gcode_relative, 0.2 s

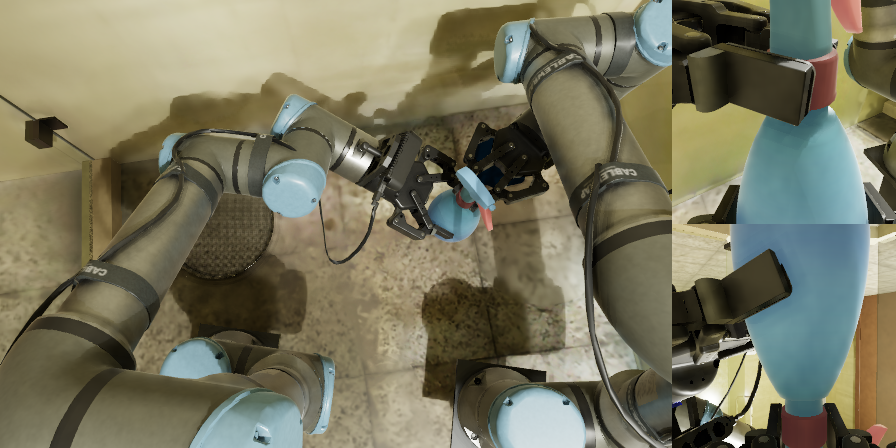R 308 -121 478, -74 67 -12, -67 -74 0, 31. L 305 -122 391, -27 -89 -37, -96 29 1, 77. Camera 78 -6 1171, 23 10 -97, 13 -99 -7

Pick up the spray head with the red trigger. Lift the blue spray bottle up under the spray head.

T1 G91 G1 X0.1 Y-0.1 Z-2.4 A0.0 B0.0 C0.0 S0.0
T2 G91 G1 X0.4 Y-0.3 Z0.4 A0.0 B0.0 C0.0 S37.5
